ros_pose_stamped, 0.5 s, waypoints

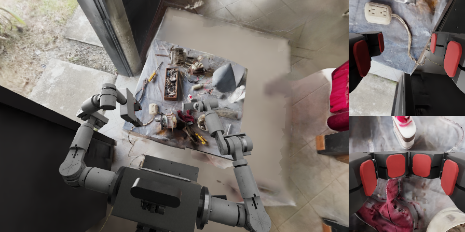R 655 -59 16, 37 10 -92, 26 -96 1, 1. L 415 289 189, 3 -10 -99, -95 -31 0, 106. Camera 128 -36 1303, 30 7 -95, 23 -97 0
right_pose: {position: {x: 0.6551, y: -0.0593, z: 0.0165}, orientation: {x: -0.971, y: -0.131, z: -0.196, w: 0.023}}
right_gripper: {position: 0.0009}
left_pose: {position: {x: 0.4150, y: 0.2886, z: 0.1888}, orientation: {x: 0.808, y: -0.586, z: 0.043, w: 0.033}}
left_gripper: {position: 0.1060}

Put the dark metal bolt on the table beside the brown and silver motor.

right_pose: {position: {x: 0.6486, y: -0.0324, z: 0.0163}, orientation: {x: -0.968, y: -0.142, z: -0.204, w: 0.033}}
right_gripper: {position: 0.0000}
left_pose: {position: {x: 0.4151, y: 0.2883, z: 0.1888}, orientation: {x: 0.809, y: -0.585, z: 0.041, w: 0.035}}
